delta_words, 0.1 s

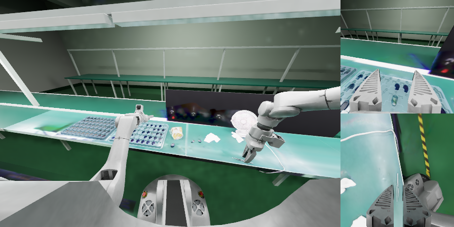R 461 539 385, 0 100 0, -38 0 -93, 32. L -219 459 748, -1 46 89, 100 -1 2, 119. Base. Camera 570, 0 50 87, 100 0 0

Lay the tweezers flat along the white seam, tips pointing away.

R left 1 down 2 away 5 tipaway 0 close 5 L right 0 B500500500
